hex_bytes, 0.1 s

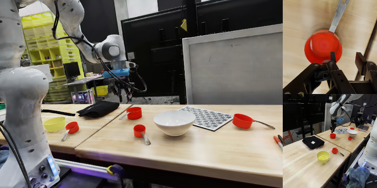R -127 251 981, 1 100 -1, -97 1 22, 39. Camera 362, -3 23 97, 99 13 0

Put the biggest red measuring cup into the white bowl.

8017FE8188008008008DA
